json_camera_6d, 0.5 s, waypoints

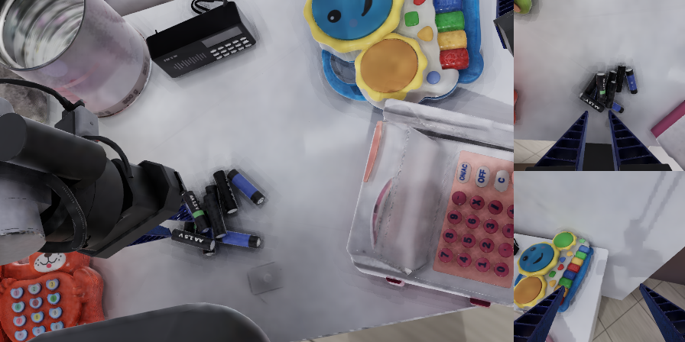R 267 -187 703, -14 -55 82, 87 -46 -16, 103. L -86 55 841, 41 14 90, 80 -53 -28, 30. Camera 835, -30 -24 -92
{"right": {"position": [0.267, -0.187, 0.703], "rotation": [-0.467, -0.698, -0.543, 0.873, -0.461, -0.159], "gripper": 0.103}, "left": {"position": [-0.086, 0.055, 0.841], "rotation": [-0.437, -0.836, 0.332, 0.801, -0.530, -0.279], "gripper": 0.030}}

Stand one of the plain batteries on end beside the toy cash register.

{"right": {"position": [0.267, -0.187, 0.703], "rotation": [-0.467, -0.698, -0.543, 0.873, -0.461, -0.159], "gripper": 0.103}, "left": {"position": [-0.085, 0.057, 0.847], "rotation": [-0.752, -0.436, 0.495, 0.511, -0.859, 0.019], "gripper": 0.030}}
